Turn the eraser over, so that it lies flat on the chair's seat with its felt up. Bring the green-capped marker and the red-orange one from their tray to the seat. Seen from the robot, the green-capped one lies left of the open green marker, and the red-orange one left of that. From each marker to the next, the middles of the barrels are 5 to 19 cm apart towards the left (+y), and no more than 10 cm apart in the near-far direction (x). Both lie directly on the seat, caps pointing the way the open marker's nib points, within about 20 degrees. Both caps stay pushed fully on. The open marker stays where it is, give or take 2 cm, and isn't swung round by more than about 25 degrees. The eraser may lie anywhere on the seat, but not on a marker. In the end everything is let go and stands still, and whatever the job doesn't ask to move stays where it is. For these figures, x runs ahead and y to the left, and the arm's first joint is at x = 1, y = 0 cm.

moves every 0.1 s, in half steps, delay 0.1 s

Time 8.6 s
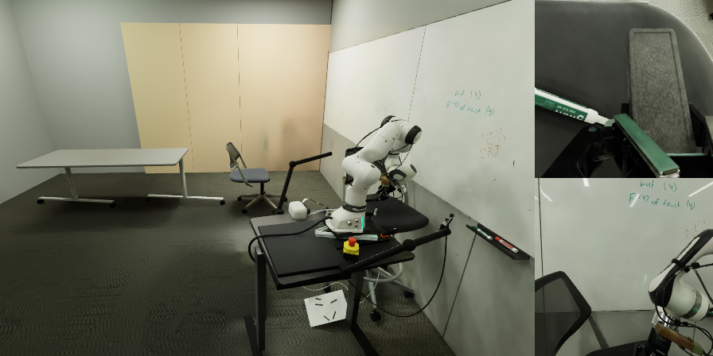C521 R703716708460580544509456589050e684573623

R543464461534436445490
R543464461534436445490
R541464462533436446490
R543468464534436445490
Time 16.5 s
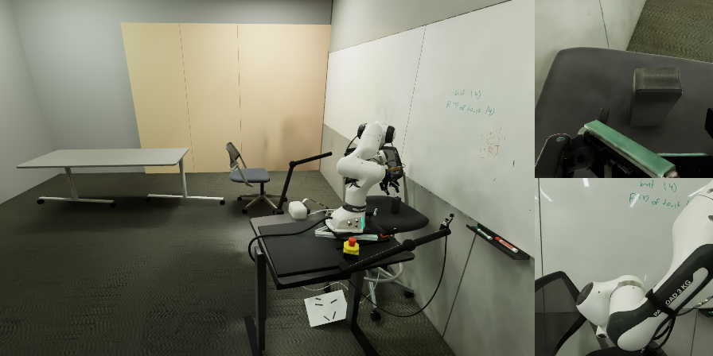C521 R730707698529574439408505462084e664585656

R496500498
R496500498
R496500498
R496500498
R496500498
R496500498
R498510488
R499522477
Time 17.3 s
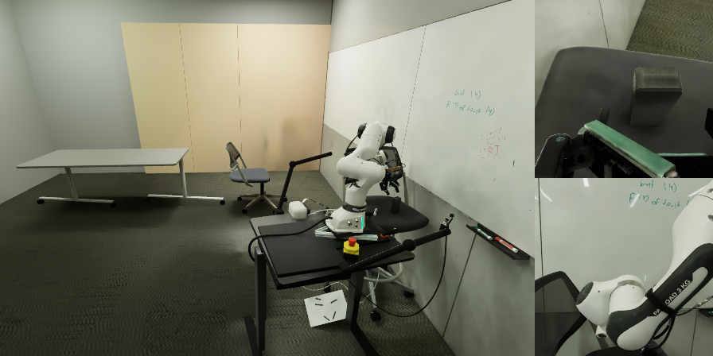C521 R730707698529574439408505462084e664585656

R505538462
R510554453
R515558456
R520556459
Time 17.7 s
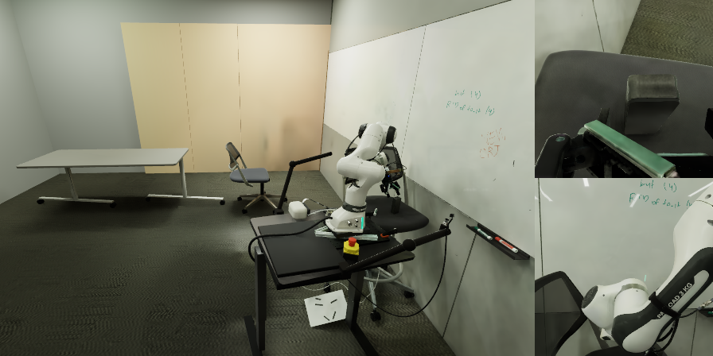C521 R730711693526574438407503464084e665585656

R522544471502494496500
R522532479502494496500
R518520490500494494460
R516512497502492493460
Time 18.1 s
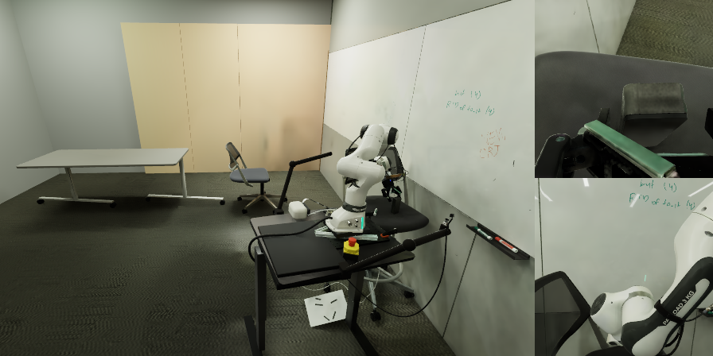C521 R731717688525574437406502465083e668587655

R516508500502492493460
R514508501503492495460
R514488501502494496460
R513468500502494496460
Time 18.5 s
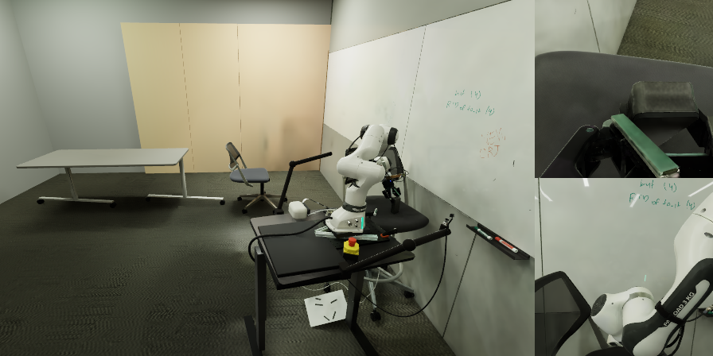C521 R731717688525574438406502465051e668587655

R513460497518492503460
R512454495536492512460
R509464489552490521460
R504474481564490530490
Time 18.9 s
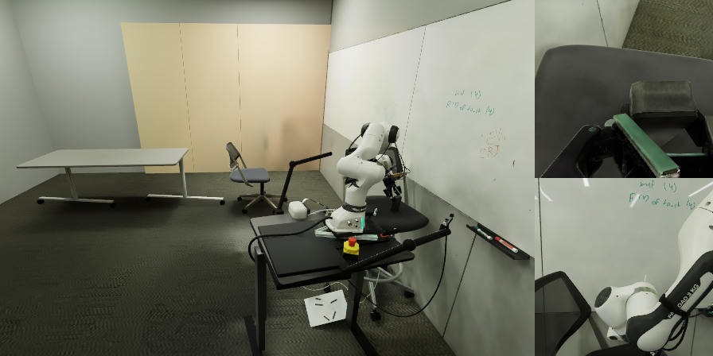C521 R734715691526580446407505463050e668582651

R496486477571490534490
R489494478572488536490
R485502482574488535490
R484508487574488535490
